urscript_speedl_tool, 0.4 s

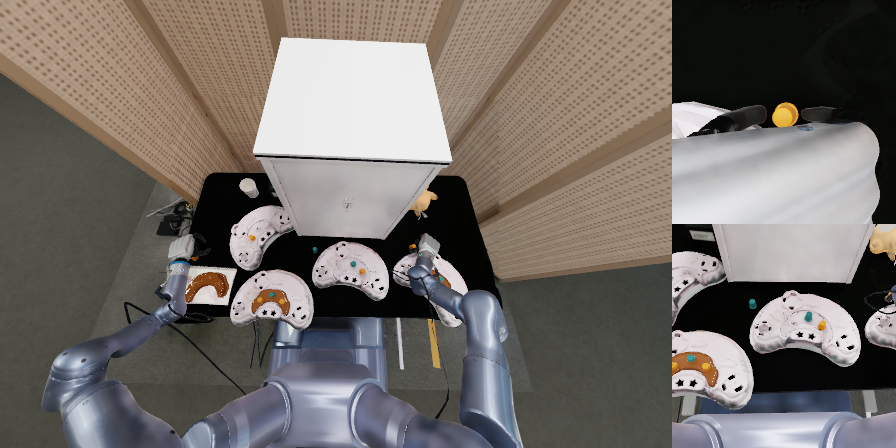R 371 885 248, -35 93 13, 65 14 75, 33, tips 5 99 112, -7 129 139, -14 88 86, -30 82 72, -47 87 67. L -531 824 228, 34 90 27, -57 -3 82, 32, tips -14 105 115, -4 132 140, 8 84 88, 24 83 75, 41 91 65. Camera 901, 2 93 37, 100 -2 0

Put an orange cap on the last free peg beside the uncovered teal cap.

speedl(in_tool([0.000, 0.000, 0.000, 0.00, 0.00, 0.00]), a=5) # right
rq_move(152) # right
set_thumb([0.000, 0.000, 0.000]) # right
set_index([0.000, 0.000, 0.000]) # right
set_middle([0.000, 0.000, 0.000]) # right
set_ring([0.000, 0.000, 0.000]) # right
set_little([0.000, 0.000, 0.000]) # right
speedl(in_tool([0.126, 0.031, -0.023, 0.01, 0.34, -0.08]), a=5) # left
rq_move(148) # left
set_thumb([0.000, 0.000, 0.000]) # left
set_index([0.000, 0.000, 0.000]) # left
set_middle([0.000, 0.000, 0.000]) # left
set_ring([0.000, 0.000, 0.000]) # left
set_little([0.000, 0.000, 0.000]) # left
